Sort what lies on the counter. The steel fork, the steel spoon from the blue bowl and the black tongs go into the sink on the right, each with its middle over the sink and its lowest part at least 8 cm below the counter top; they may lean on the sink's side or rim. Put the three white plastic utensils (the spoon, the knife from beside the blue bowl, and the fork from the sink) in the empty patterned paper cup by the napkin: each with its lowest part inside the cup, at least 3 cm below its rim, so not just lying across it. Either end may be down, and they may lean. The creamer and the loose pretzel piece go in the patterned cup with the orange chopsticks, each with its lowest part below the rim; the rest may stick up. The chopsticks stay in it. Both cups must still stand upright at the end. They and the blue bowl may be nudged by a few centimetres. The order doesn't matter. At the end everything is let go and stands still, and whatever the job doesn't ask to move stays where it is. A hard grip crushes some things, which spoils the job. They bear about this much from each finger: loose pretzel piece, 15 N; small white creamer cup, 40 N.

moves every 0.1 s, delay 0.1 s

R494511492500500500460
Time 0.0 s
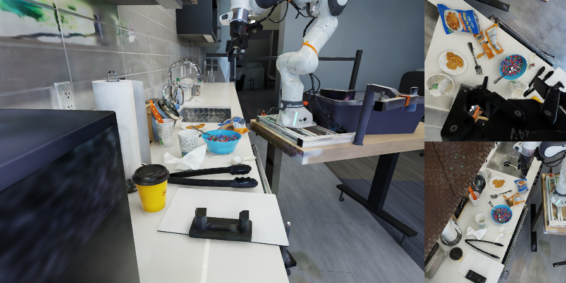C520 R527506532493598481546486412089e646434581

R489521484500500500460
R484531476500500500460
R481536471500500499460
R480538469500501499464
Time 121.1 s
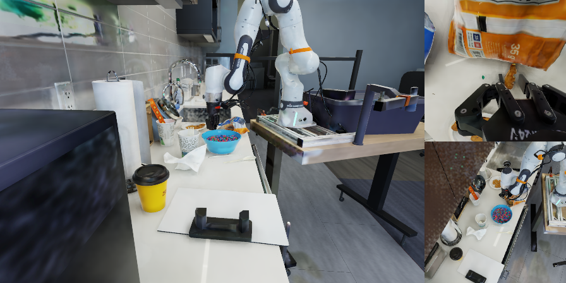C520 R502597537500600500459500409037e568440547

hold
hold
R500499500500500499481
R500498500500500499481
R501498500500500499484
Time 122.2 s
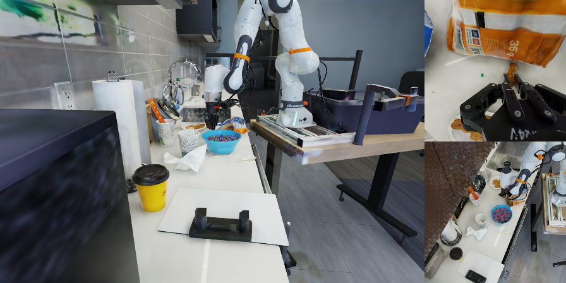C520 R501597537499600500459499409018e568440547

R486452496501495499500
R480453495501493500500
R476456495502492500500
R474461494502490500500
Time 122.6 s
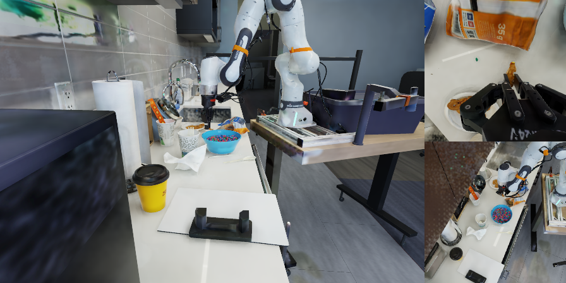C520 R495588535498600499462498407018e572437549

R473465492503489500500
R473467489503488500500
R473467488503488501500
R474468485503489501500
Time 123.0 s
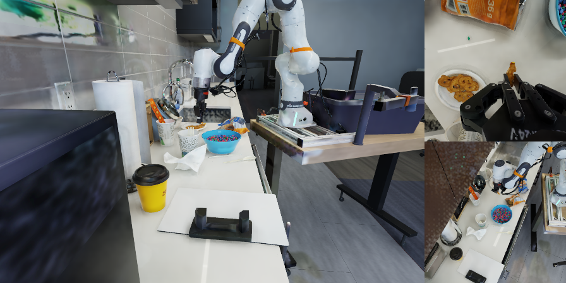C520 R484578531495600499473497404018e573436550

R474469484504491501500
R475470482504494501500
R475471480504496501500
R474472479504498501500
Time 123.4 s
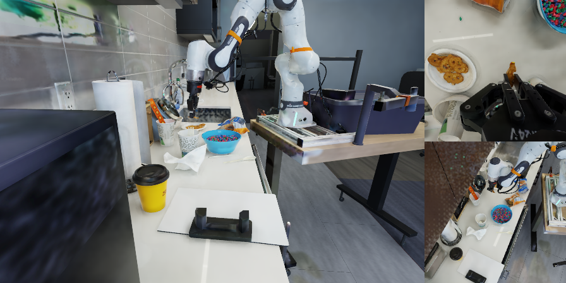C520 R475569525491600498481497402018e573436549

R474474479504499501500
R473475479504501501500
R472476478505502501500
R471477477505502501500
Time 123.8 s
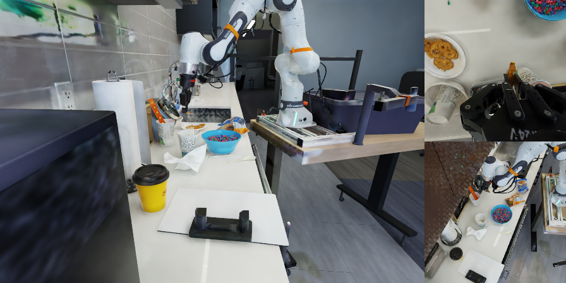C520 R466562518488599498484496401018e572437547

R470479476505502501500
R470483475505502501500
R469486474505502501500
R478491482505502500500
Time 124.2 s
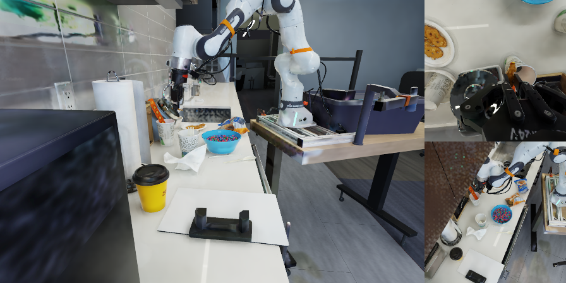C520 R457556509485599498484496401018e569440544

R479496484505502500500
R480498487505502500500
R481498487505502500500
R485497491505502500500
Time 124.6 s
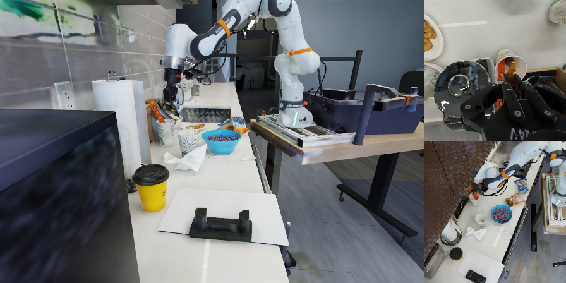C520 R451556503484599499484496401018e565444541

R490501494504502500500
R494504498504503500500
R497505500504503500500
R498505500504502500500
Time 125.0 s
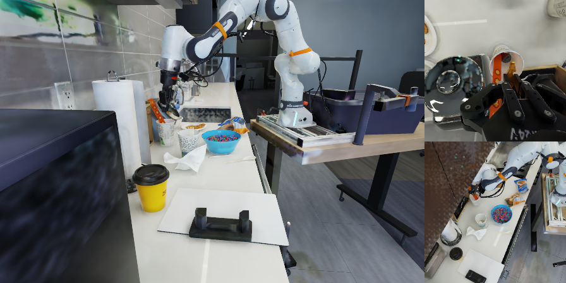C520 R447559501484599499484497401018e562448539

R497503500504502501500
R496503500503502501500
R496502499503502502500
R496501499503502502500
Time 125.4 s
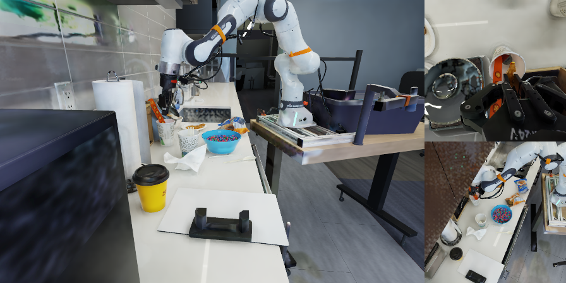C520 R447562501485599500484498401018e560449538

R496498499503502502500
R497496500503502502500
R497494500503502502500
R498493500503502502500
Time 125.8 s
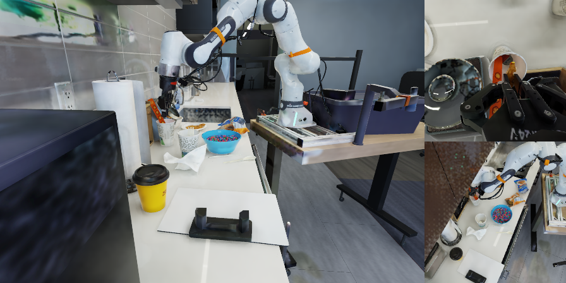C520 R447563501485599501484498401018e559450537

R498493500503502502500
R498493500503502502500
R499494500502502501500
R500496501
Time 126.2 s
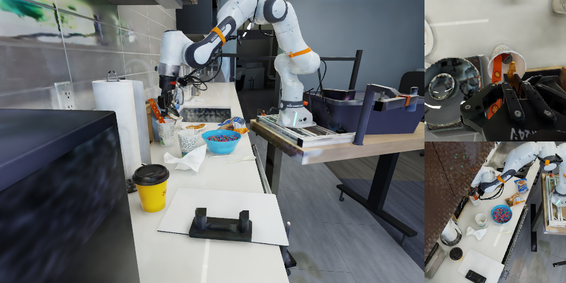C520 R446563500483599502483499401018e559450537

R501497503
R501498504
R502498503
R502499502
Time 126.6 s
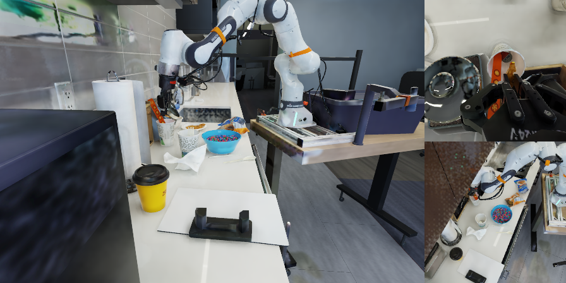C520 R446562500483598503482499402018e560450537

R503499501
R503499501
R503499501
R502499500
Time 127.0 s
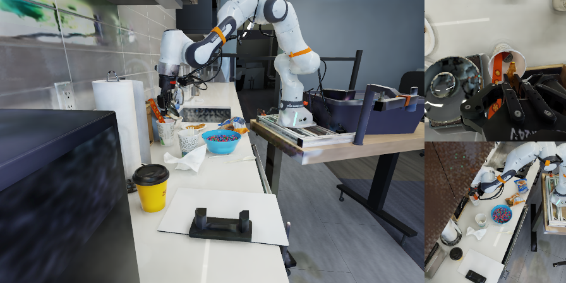C520 R446562501483598503482500402018e560450537

R502498500
R501498500
hold
hold
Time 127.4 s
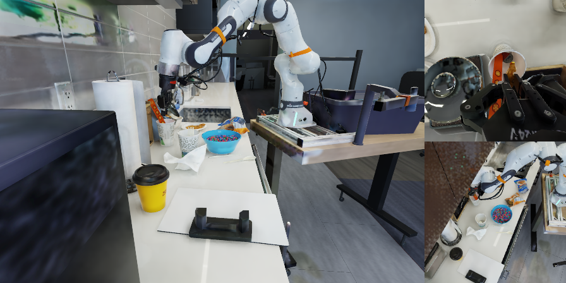C520 R446562501483599503482500402018e560450537

hold
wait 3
R500510500
R499518500
R499524499
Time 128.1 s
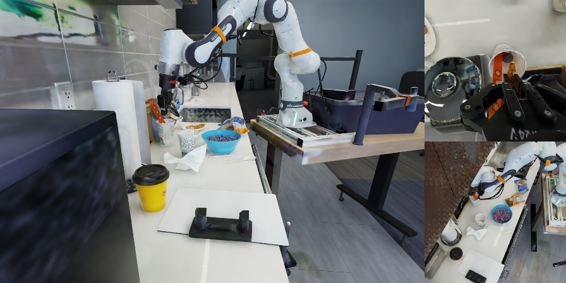C520 R446562501484599503482500402018e560450537

R497525498
R496525497
R494522496
R493520496499499503500
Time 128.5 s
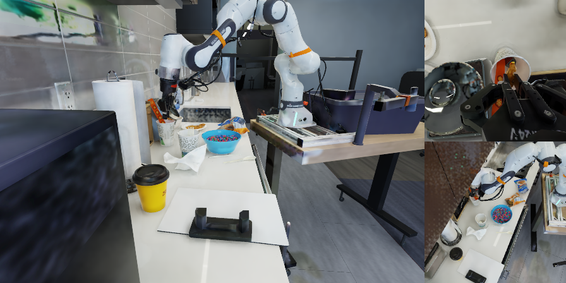C520 R448567502486599505482502402018e559452536

R493518495498499503500
R493515495498499503500
R494515495498500502500
R494516495
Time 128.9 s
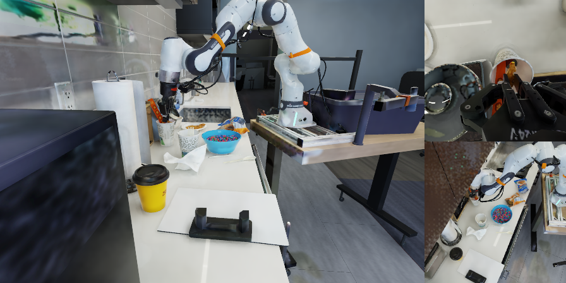C520 R447570502485599505482502402018e558453535

R494515495498500502500
R493513495498500503500
R493511494498500503500
R493509494498500503500
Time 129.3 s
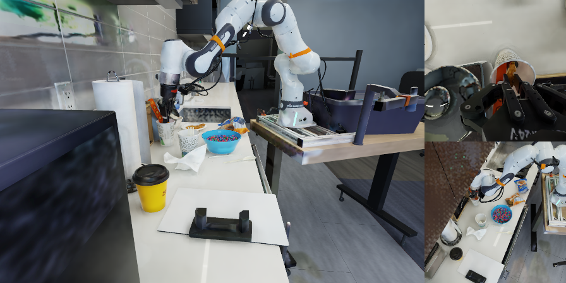C520 R447571502485599505482502402018e557454535

R494508494498500502500
R494508495498500502500
R495508495
R497506496
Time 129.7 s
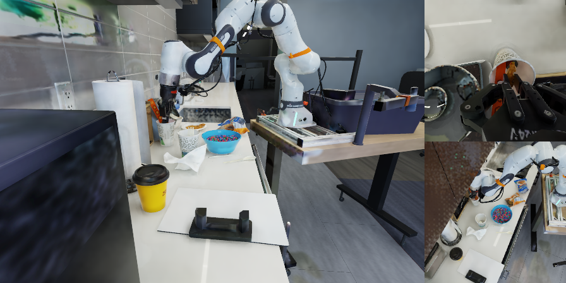C520 R447572502484599505482502402018e557454535

R498504497
R498500498
R498498499
R498498499
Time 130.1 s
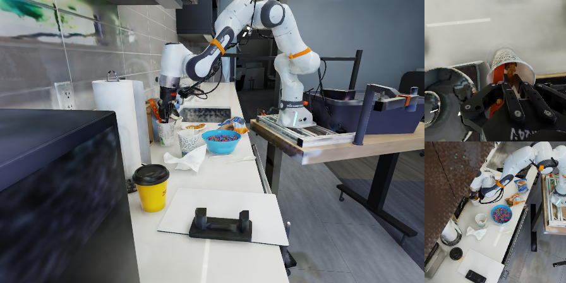C520 R446574501483599504482501402018e556455534

hold
hold
hold
hold
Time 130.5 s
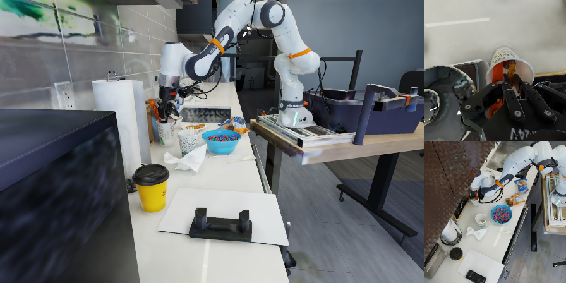C520 R446573500483598503482500402018e556455535

hold
hold
R501500501500499500507
R501500501500500500507
R501499501500500500506
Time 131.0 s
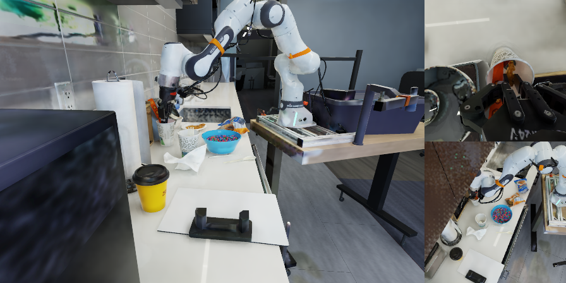C520 R446574500483599503482500402022e556455535

hold
hold
hold
hold
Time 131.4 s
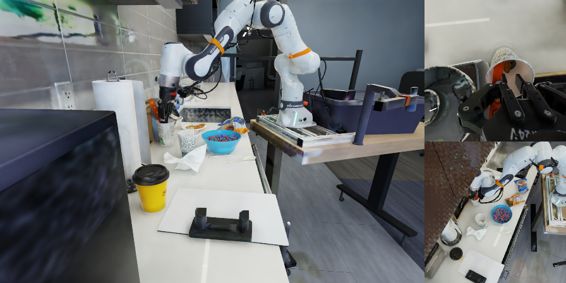C520 R446574500483598503482500402025e556455535

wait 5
R501486501500499499500
R501472501500500498500
R505460497500500495500
R509452494499499492500
R517455486499499490500
R523462480499499489500
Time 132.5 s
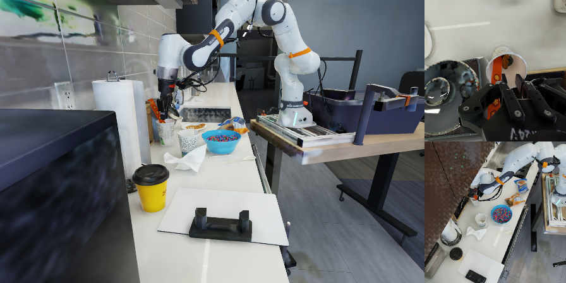C520 R447564499487599503481501402025e558453536

R530474476499499489500
R534484474499499489500
R538493474500500488500
R539497474500500488500
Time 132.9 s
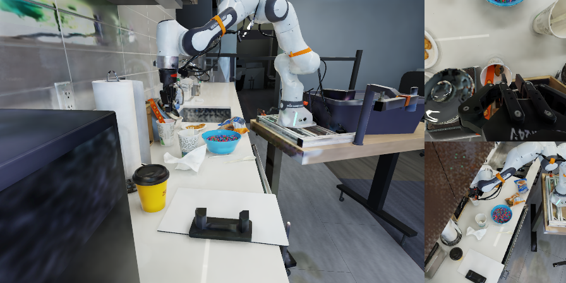C520 R454556493497600501483501402025e560450537

R540499474500498488500
R540500474500496488500
R540500475501494488500
R539501476501491487500
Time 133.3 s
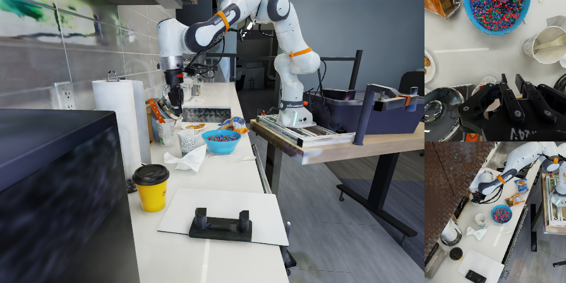C520 R467557484511599500486502401025e561450535

R538501476501488488500
R536503475501487488500
R535506475502486488500
R534508474502486489500
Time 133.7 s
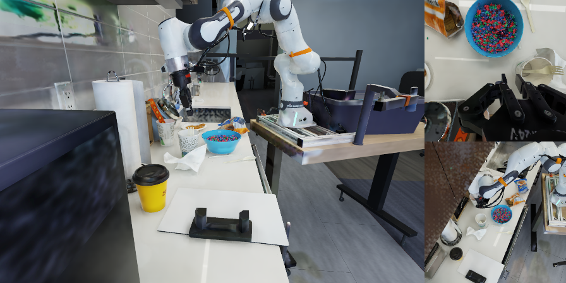C520 R480556477524597502498503400025e562450533

R533510474502485489500
R532511474503485490500
R532511474503485490500
R531512474503486491500
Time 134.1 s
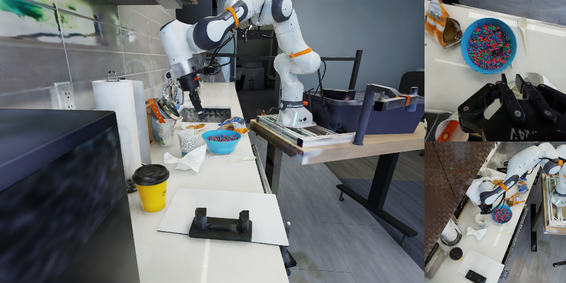C520 R492558470534594508514503401025e562453530

R530515475503486495500
R529517476503487497500
R528520478503488499500
R527523481503490501500
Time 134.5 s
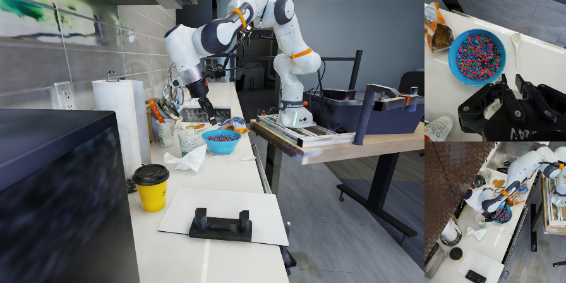C520 R502561462539591512525502403025e562455526

R524529484503493502500
R521535487503495503500
R511529493503497504500
R507530495503499504500
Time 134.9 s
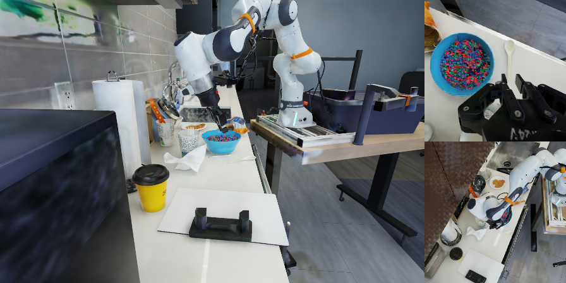C520 R513568454540590516533501406025e564457522

R504529496503500504500
R504529495502501504500
R502524496502501504500
R501522497503501504500
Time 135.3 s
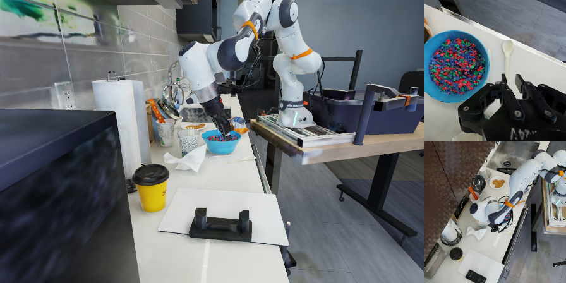C520 R516574453540590516535501406025e563459520

R499520498503501504500
R498519498502501504500
R497519499502501505500
R497518499502501504500
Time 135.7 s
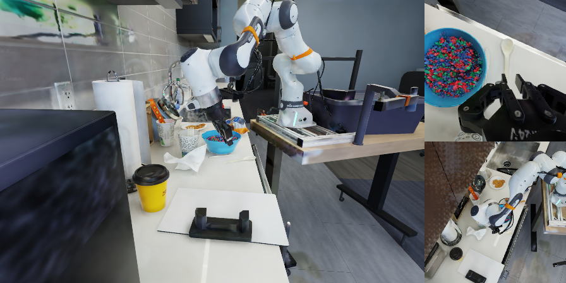C520 R517578452540590517535502406025e563461519

R497518499502501504500
R497517499503501504500
R497517499502501504500
R497514499502501504500
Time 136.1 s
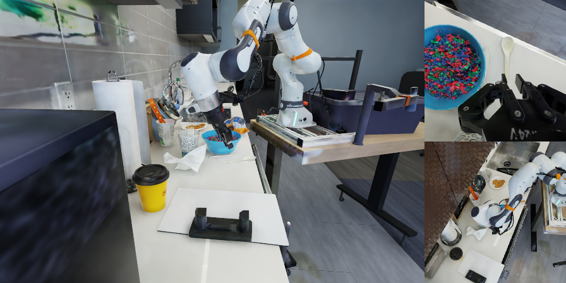C520 R517581452540590517535502406025e562462518

R496511499502501504500
R496508500502501504500
R496507499502501504500
R496507499502501504500
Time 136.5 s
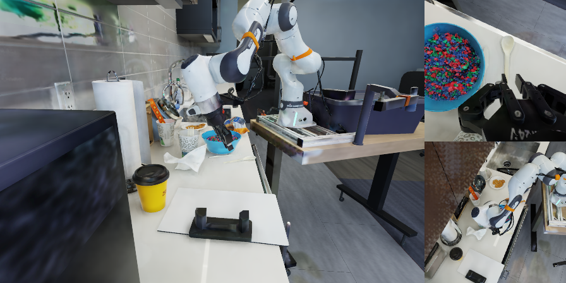C520 R518583452540590516535502406025e562463518

R496507500502501504500
R497506501503500504500
R498505501502500503500
R499503501
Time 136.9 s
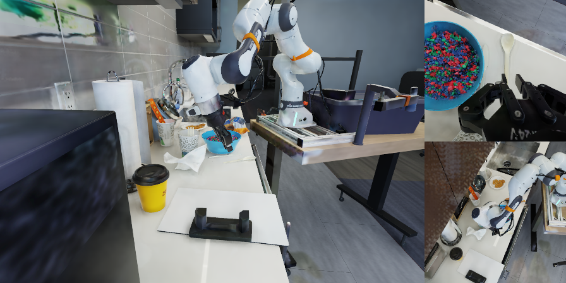C520 R517584451538591517534504406025e562463517

R499501502
R498500502
R498499502
R499499502
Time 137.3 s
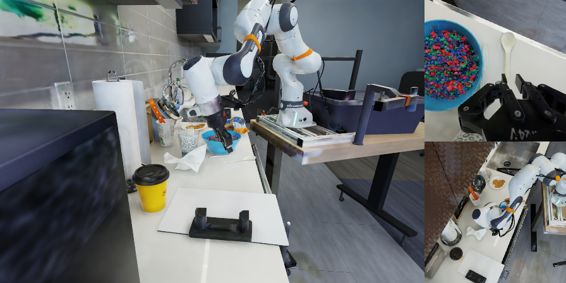C520 R517585451537591518534505406025e562463517

hold
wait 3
R500509500
R500516500
R500519499
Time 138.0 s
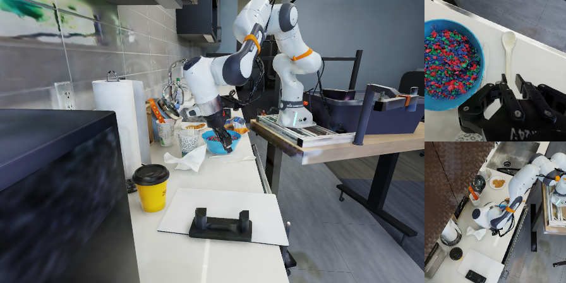C520 R517585452537591518534505406025e562463517

R500522499
R499521498
R499519498
R499516498
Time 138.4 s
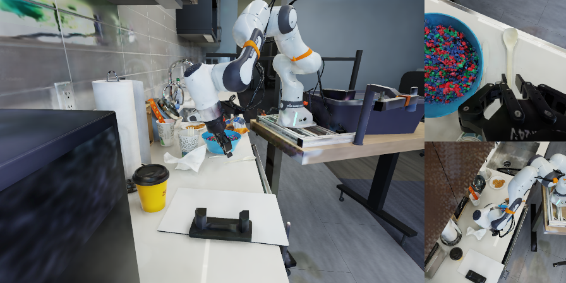C520 R517590452537591518533505406025e561466516

R498513497
R498510497
R498508497
R498507496
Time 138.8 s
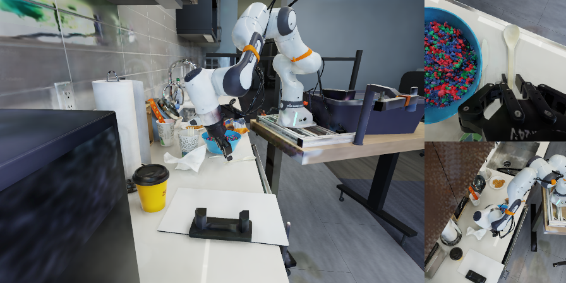C520 R517594452537591518533505406025e561467516

R498507496
R497507496
R497508497
R497508497
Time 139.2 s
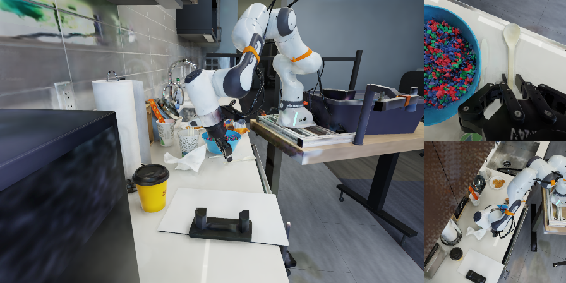C520 R517595452537591518533505406025e561468515

R497507496
R497505496
R497504496
R497503496
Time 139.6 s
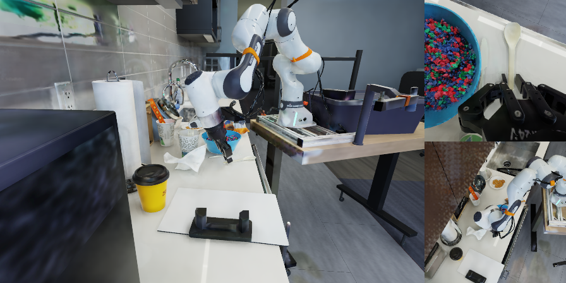C520 R517596453537591518533505406025e560468515

R497503496
R497503496
R498503497
R498502498
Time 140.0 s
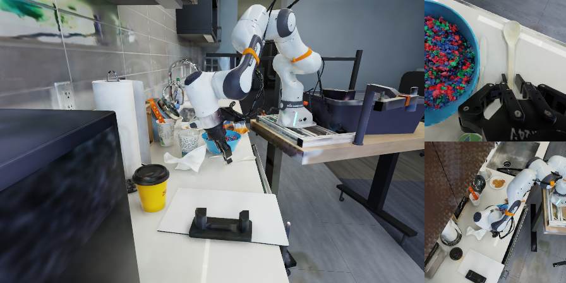C520 R517596452537591518533505406025e560469515

hold
hold
R501501501
R502501502
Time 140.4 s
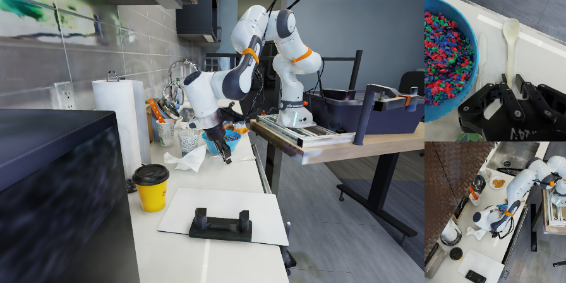C520 R516596451536591518534504406025e560469514

R502501502
R502501502
R502501502
R502501502
R502501502
R502501502501500499475
R502500502501500499475
R501500501501500499477
R500500501500500500488
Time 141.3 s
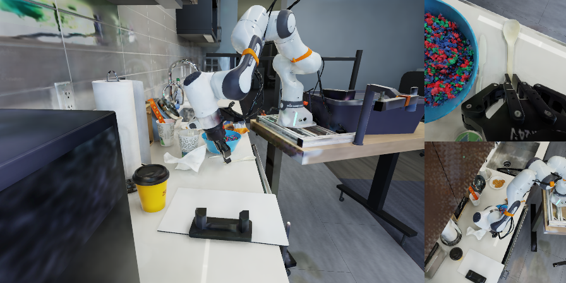C520 R517596451537591518534505406013e560470514

R500500501500500500491
R500500501500501500491
R500486501500501501491
R500473501
R498460501498502507491
R497447500495504512491
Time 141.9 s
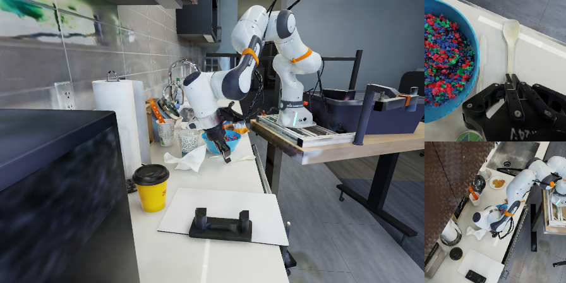C520 R516596452537591518534505406010e561469515

R495439500493505519491
R494436502492507523491
R494438506492507525491
R494442508492507526491
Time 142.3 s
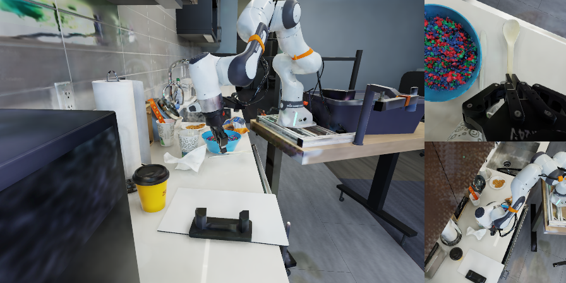C520 R511583449523597512530504405010e566458518

R493446509492507526491
R493449509492508526491
R493451508492508526491
R494451507492507526491
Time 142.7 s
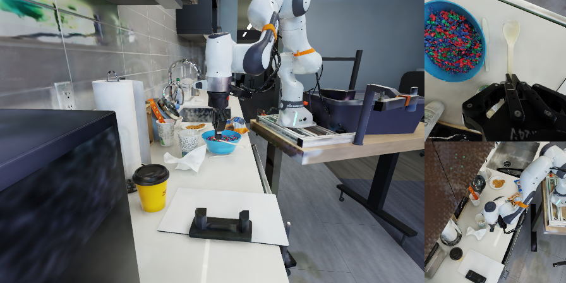C520 R505571449498600505522505403010e576446524

R494452506492506526491
R494452505492506526491
R494453506491506525491
R494453505491505525491
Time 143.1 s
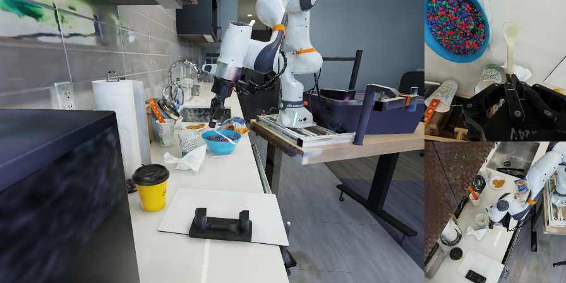C520 R499559450471596502515507401009e584440528

R494454506491504525491
R494454507491504524491
R493455508491502523491
R493455509491501523491
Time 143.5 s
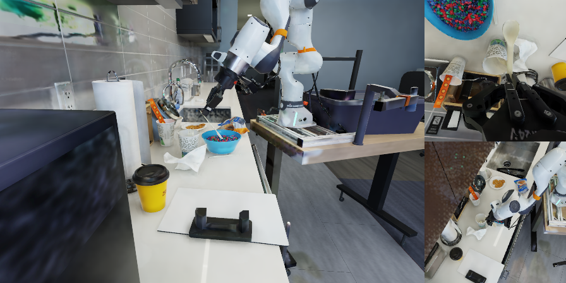C520 R492548452445584501508507401009e589436531

R491457512491499522491
R491459514491498521491
R491461516492498519491
R491462518493498518491
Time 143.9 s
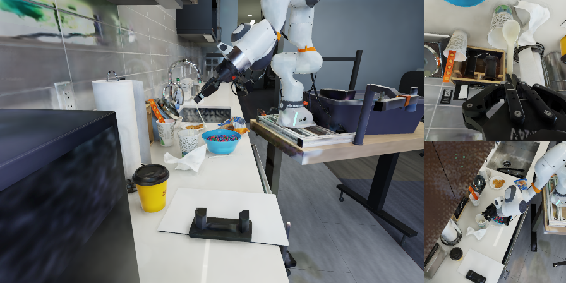C520 R484537455425567498507504400009e592433535

R499471513494498512491
R508481507495499506491
R514489503496499501491
R516493501497499500491
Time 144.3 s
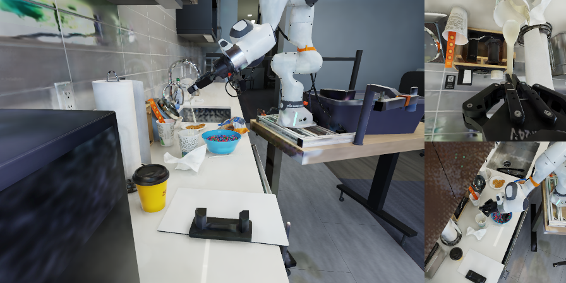C520 R479530459417556495507502400009e592432538

R516495501497498499491
R516495502497498499491
R514495502
R510496502
